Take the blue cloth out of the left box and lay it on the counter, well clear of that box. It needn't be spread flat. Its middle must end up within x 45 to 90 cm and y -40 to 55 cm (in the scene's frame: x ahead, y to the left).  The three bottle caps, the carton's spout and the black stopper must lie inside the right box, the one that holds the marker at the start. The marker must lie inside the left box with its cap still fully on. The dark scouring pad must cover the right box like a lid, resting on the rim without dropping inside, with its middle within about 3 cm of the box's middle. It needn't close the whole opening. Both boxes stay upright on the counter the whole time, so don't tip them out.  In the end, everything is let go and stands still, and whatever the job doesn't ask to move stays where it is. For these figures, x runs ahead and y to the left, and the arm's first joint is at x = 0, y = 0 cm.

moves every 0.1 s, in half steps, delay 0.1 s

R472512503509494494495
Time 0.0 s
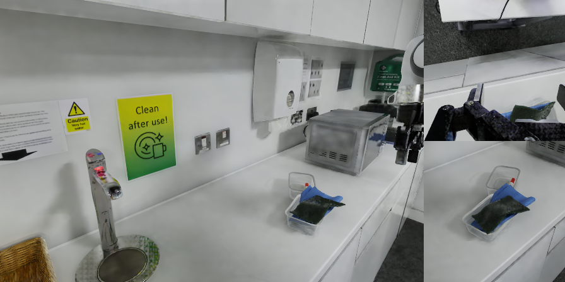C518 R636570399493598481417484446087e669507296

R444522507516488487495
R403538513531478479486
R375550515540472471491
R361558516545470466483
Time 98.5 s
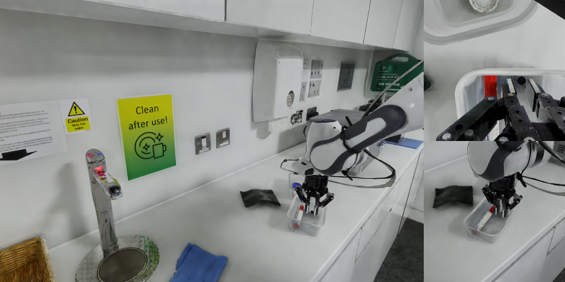C518 R591631434500600503587501450020e638506342

R506502501503500495500
R504502499
R504502499
hold
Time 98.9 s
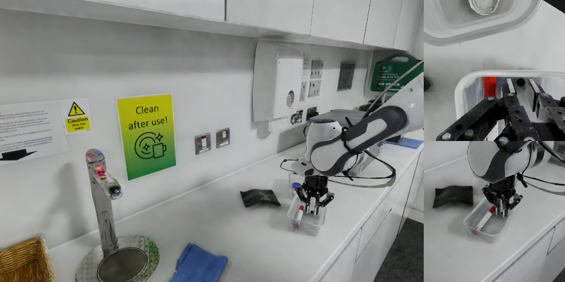C518 R592631434502600504587500451020e638506342

hold
hold
R500500500500500500480
R500500500500500500480
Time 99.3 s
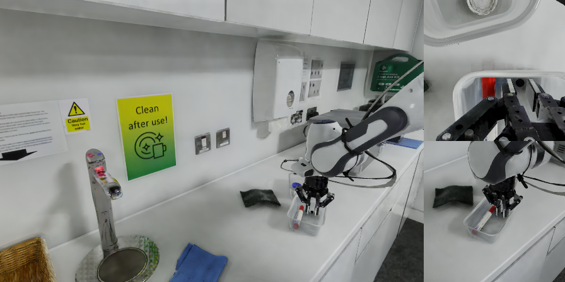C518 R592631434503600504587500450018e638506342

R500500500500500500483
R500500500500500500492
R500500500500500500493
R500500500500500500493
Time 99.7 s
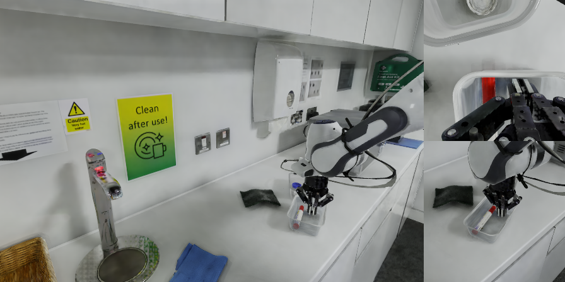C518 R592631434502600504587500450007e638506341

R500500500500500500493
hold
R496464499
R491428497
R490380510500504500493
R487346520498506498493
R495368566496530501493
R504406609494552501493
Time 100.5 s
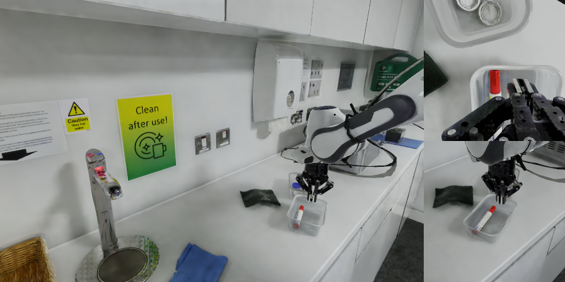C518 R591617437503600508585501448007e639505337

R513456646492566503493
R517494672490570502493
R514532666488564500493
R508556653488558500493
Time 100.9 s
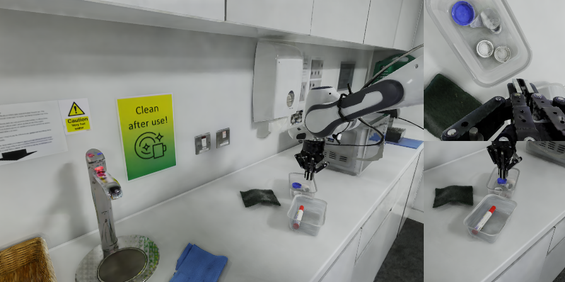C518 R594607456503600508565504424007e639508345

R497580612490538500493
R489590577492522499493
R485596545492510499493
R481596530496504499493
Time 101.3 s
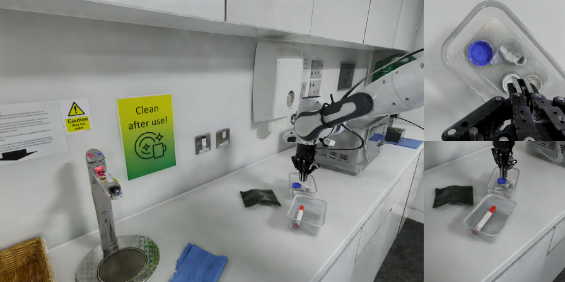C518 R596618471504600504549501413007e635516362

R484566523498502500514
R487538518498500500509
R491512516500500500509
R494498515
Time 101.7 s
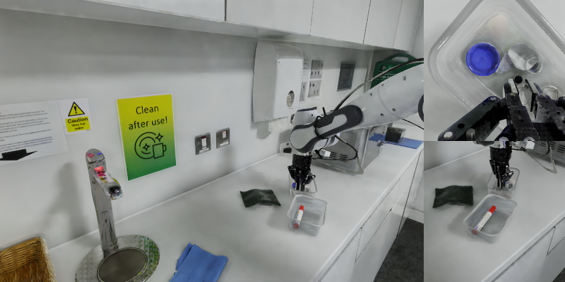C518 R594629472505600502548500412016e634521367

R494498513
R494500511
R495502509
R497504507
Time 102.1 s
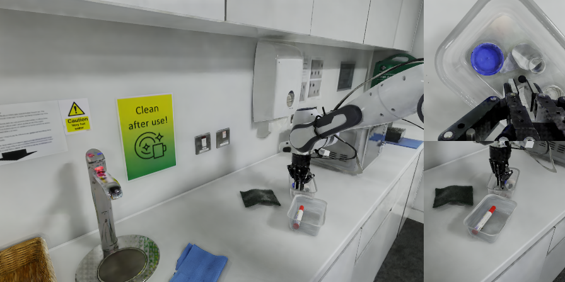C518 R594628473504600503548501412016e633521368

R500504502
hold
hold
R501498496
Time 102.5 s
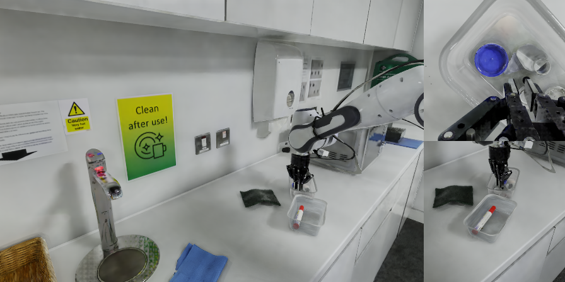C518 R593629474504600503548501412016e633522369

R501498496
R501498496
R501498496
R501498496
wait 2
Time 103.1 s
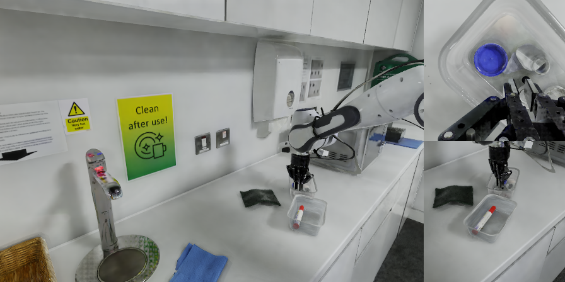C518 R593629474505600503548500412016e633522369

hold
R506466499
R510434498
R507390495
R504356487
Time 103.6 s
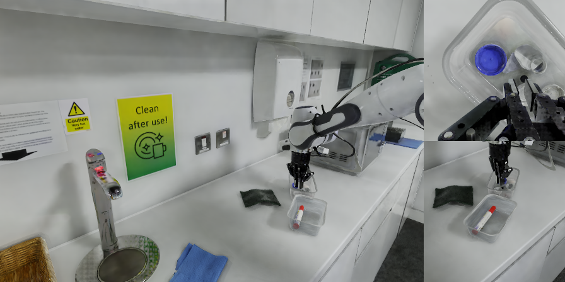C518 R594625474505600503547500412016e633521367

R479372469514514502500
R454402455529528501500
R426448434540542499508
R407482420549548500508
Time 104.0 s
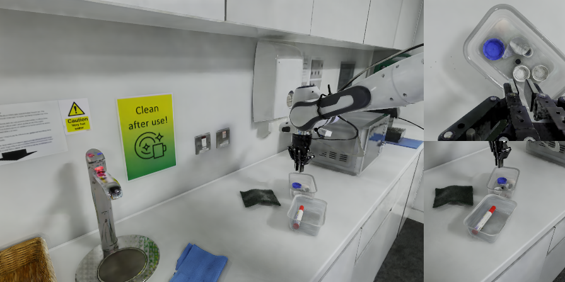C518 R590606473507599510539507408017e634515360

R400502412555550501510
R403506409555552503500
R406504411555552503507
R408500412556552505500
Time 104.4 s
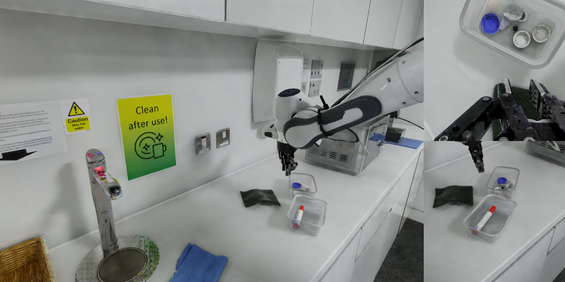C518 R573604462517593533514531406028e630511349

R405498417556552505508
R405500419556552505500
R414506425553552503507
R416514433553552501500
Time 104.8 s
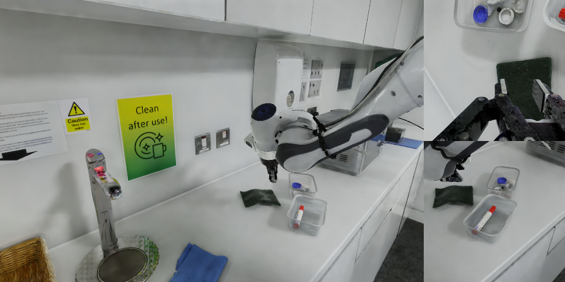C518 R558603450529580553489558419037e624510343

R427540454539540502500
R436566470525526502500
R460560489511514502500
R480544501504506501500
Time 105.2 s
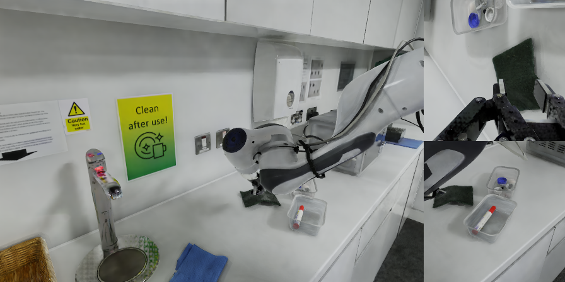C518 R548607441540568562474573436040e616514343

R493522505
R496508503
R498506500
R498506498
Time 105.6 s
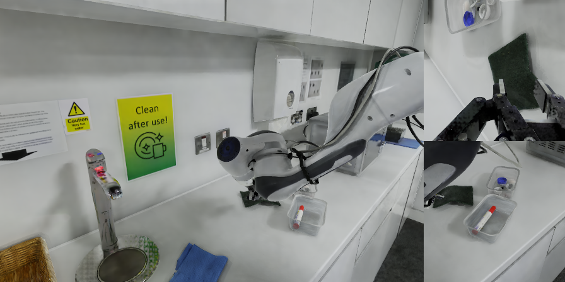C518 R546610442541567562472574438040e613516345

R500508498
R500508498
R497508496
R497506496
R498504498
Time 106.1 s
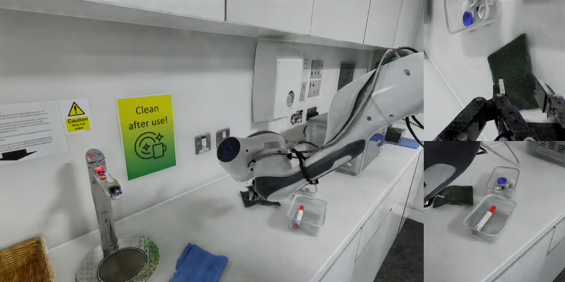C518 R546610442541567562472574438040e613516345

hold
hold
hold
R502524500513494492500
R504550499526490487500
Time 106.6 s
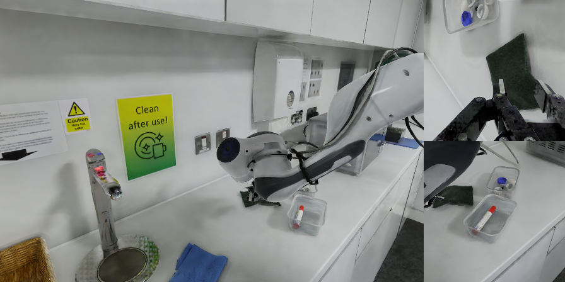C518 R546611442541567562473574438040e612517345

R509582494539486481500
R512604488547486480500
R512578488536490486500
R510542490521496494500
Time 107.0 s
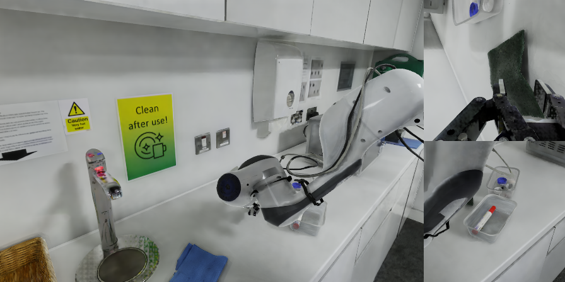C518 R546624442541549577487587452040e607521347

R510506496512500500500
R510488500507502503500
R510488500506502501500
R510490498
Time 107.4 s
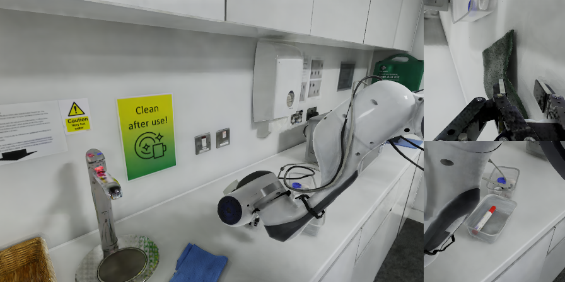C518 R547626442541546579489588454040e604523347

R508490497
R507492495
R507494495
R507496495
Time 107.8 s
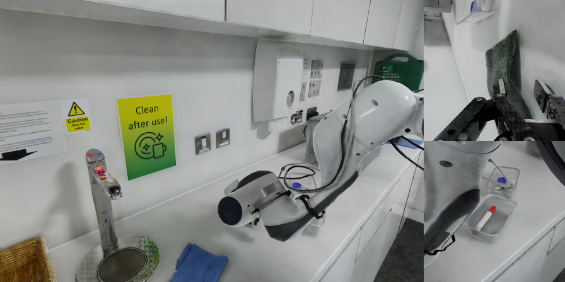C518 R547625442541545580488589456040e604523346

R506498497
hold
hold
hold
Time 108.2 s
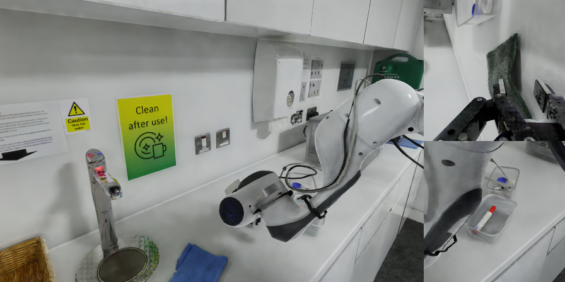C518 R548625441541544580488589457040e605522346

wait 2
R507504517498502500500
R516504534
R523506549498504500500
R522508559
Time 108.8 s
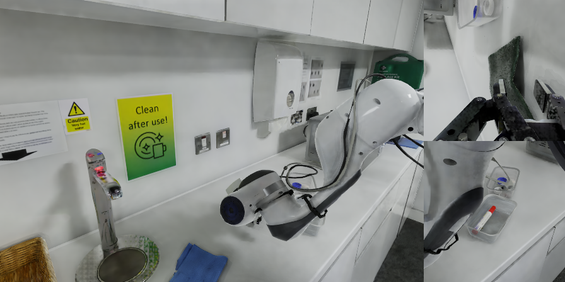C518 R550624443542543580488590457040e605522346

R519512564496502499500
R513516567
R501518553494498499500
R491518540494498501500
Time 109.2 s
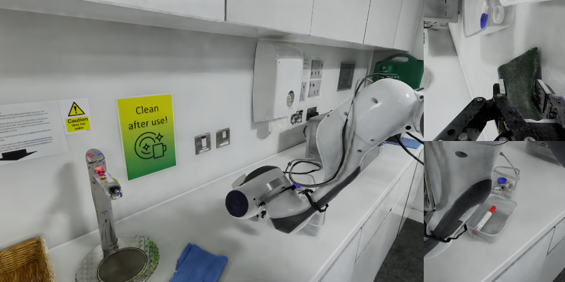C518 R556623450545542579487590459040e606522348

R482518525494496501500
R477518518494496501500
R476514516494496501479
R476512514494496501479
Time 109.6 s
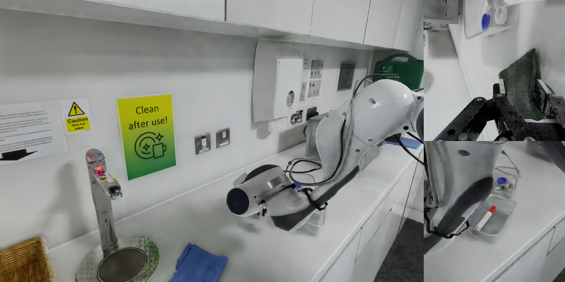C518 R557624452545542578487590459038e606523349

R480502514494496501476
R486496513494498501486
R488488512494498501490
R490482512494498501500
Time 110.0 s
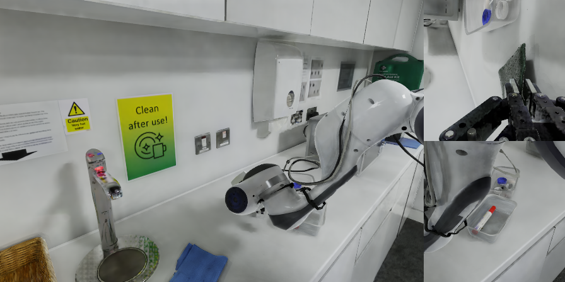C518 R555623453545542579487590459013e606523349

R493478509494498501487
R495474509494500501492
R497480505494500501493
R496488503494500501495
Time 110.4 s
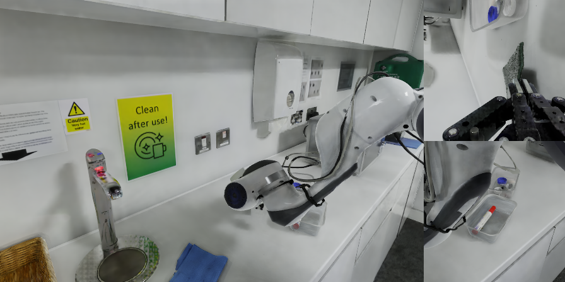C518 R554619455544542579488590459005e606522349

R498496500494500501500
R500502500494500501500
R500502500494500501496
R500502500494500501496
R500502500494500501496
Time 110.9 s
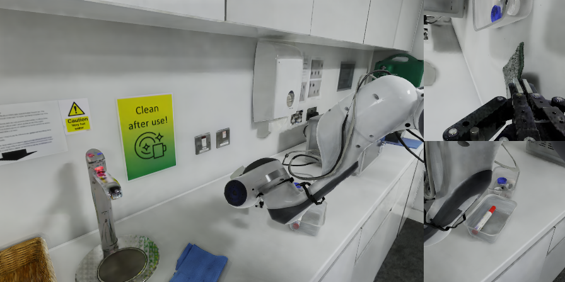C518 R554618455544542579488590459005e607522349

hold
hold
hold
R498502498
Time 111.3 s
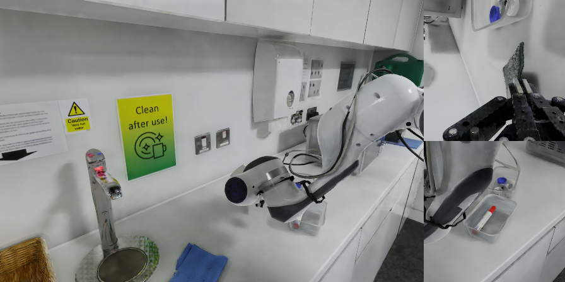C518 R554618455544544578488589457005e607522349

R498502498
hold
hold
hold
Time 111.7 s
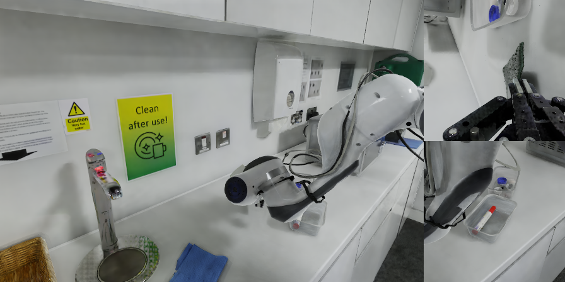C518 R554618455544544578488589456005e608521349

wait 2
R500466500
R502432500
R534394506498508500496
R565368511496516501496
R615390519494528499496
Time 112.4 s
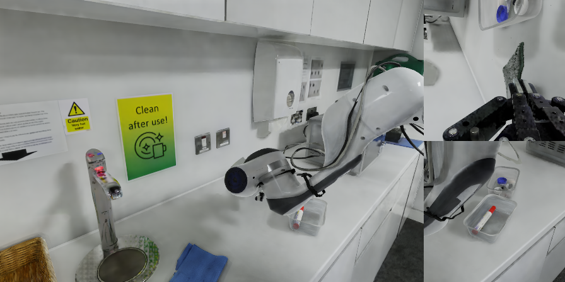C518 R555610456544546577486589456005e610519347

R650422523490538500496
R675460525487544498496
R685484525487546498496
R672502519487544496496
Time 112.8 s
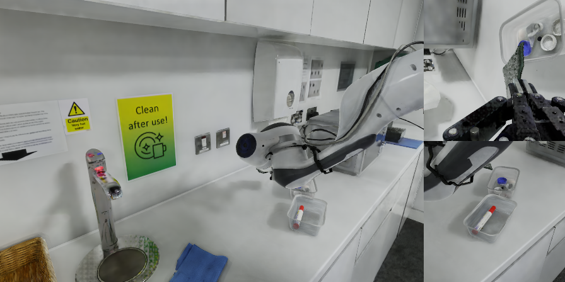C518 R575597462556551566476586454005e618514346

R657512514487544498496
R612534503491530497496
R575552497495518497496
R537550490499510494514
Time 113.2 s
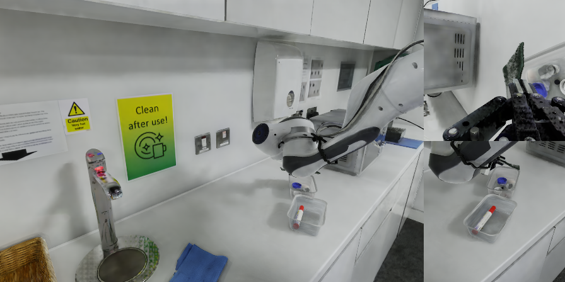C518 R598600466567555550467582454005e622514349

R516542485501504496507
R503538483504504497510
R499536480
R496540478506502499508
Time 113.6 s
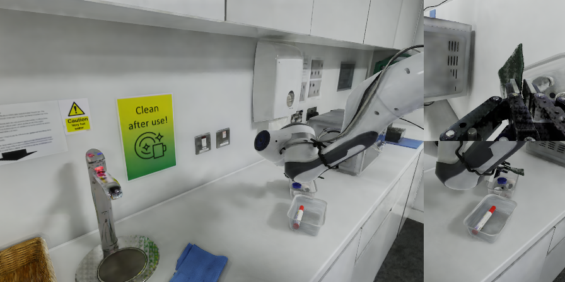C518 R599605465569555548468582453014e621514350

R494544477506502499505
R497544480506502501506
R497542484
R500534490
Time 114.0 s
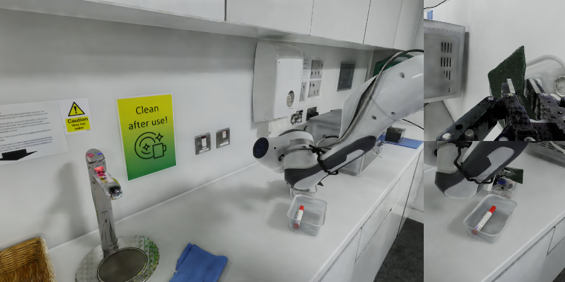C518 R598611462569555548467582453022e620515351

R501528494
R501518496
R501512496
R502508498
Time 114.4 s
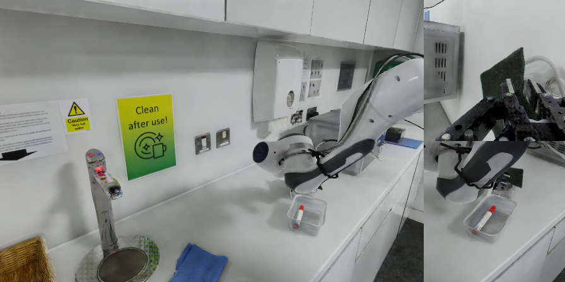C518 R598614461569555547467582453022e619516351

R502508498
R502508498
R502506498
R502506498
hold
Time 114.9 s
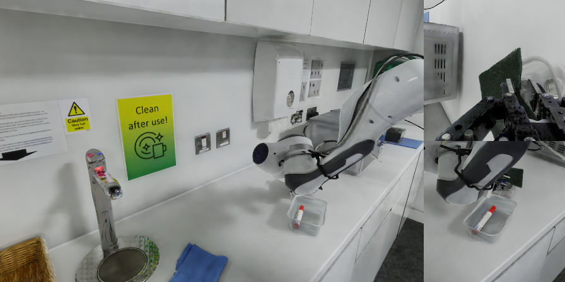C518 R598615460569555548466582455022e619516351

hold
R503498504
R503498504
hold
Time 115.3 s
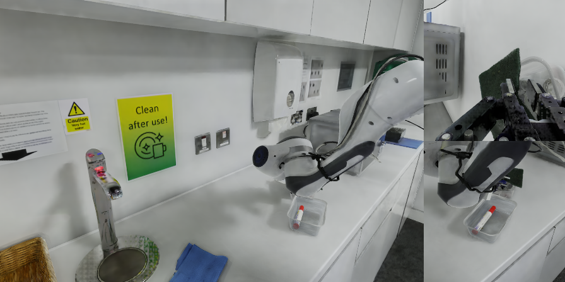C518 R598615461569554549467583456022e618516351

hold
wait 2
R482490489
R468484477
R455470465
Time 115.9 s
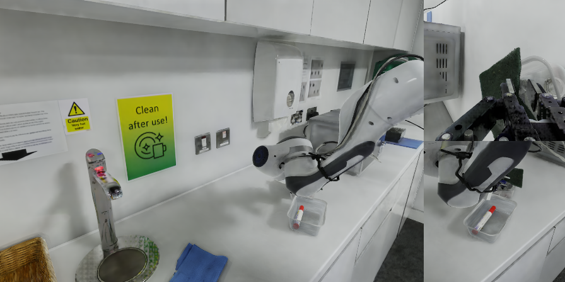C518 R597615460569554549467583455022e618516351

R450458456
R456428443
R462406431498506498500
R477404437486504515512
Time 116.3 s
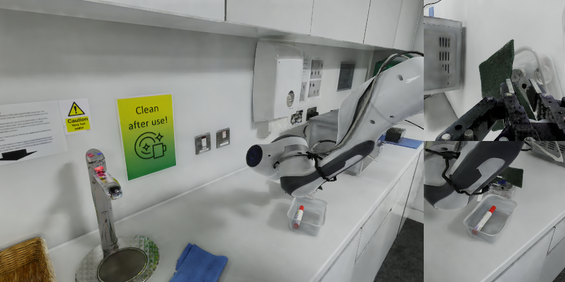C518 R590610456568553552468584456022e618515348

R493412444475498531512
R511424458461494547523
R523438468455488560515
R530446473453484567527
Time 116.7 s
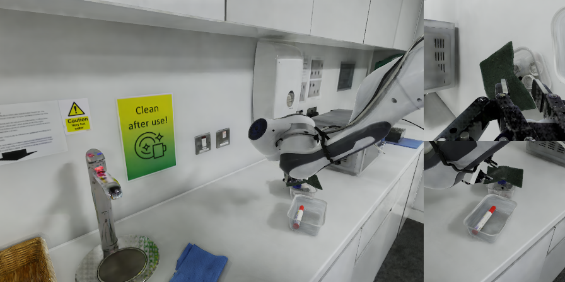C518 R586598449555571544453569445043e627508340

R532452474453482571518
R528454473455482571523
R522456474456480572515
R518456475458480572526
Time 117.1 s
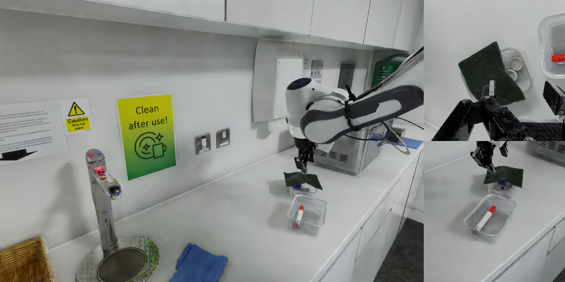C518 R591591448526592529439539431065e639504334

R514456477458480572519
R505468483472484551510
R497480484483488529500
R487490482490490512500
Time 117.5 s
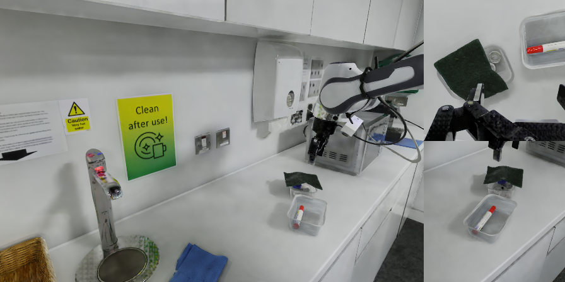C518 R595586448493599513436505424088e646503330

R480494479493492505500
R484494480492492503500
R486494480492492503500
R489494486494494503500
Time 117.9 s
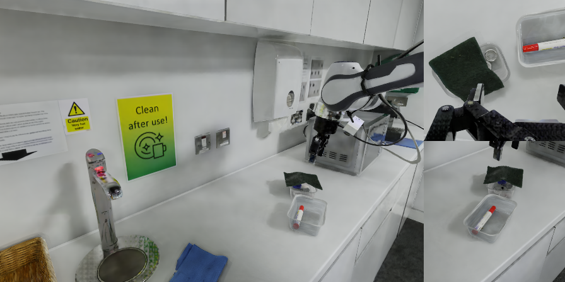C518 R594586446490599510437502422088e646503330

R495492493
R500492498
R502494502
R502496502
